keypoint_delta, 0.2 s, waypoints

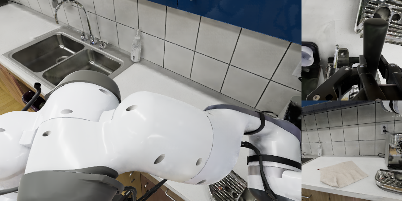R 389 654 239, 19 93 32, -84 -1 55, 26. Camera 832, 0 72 70, 100 0 0

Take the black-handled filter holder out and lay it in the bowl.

R478530510480499514523500486
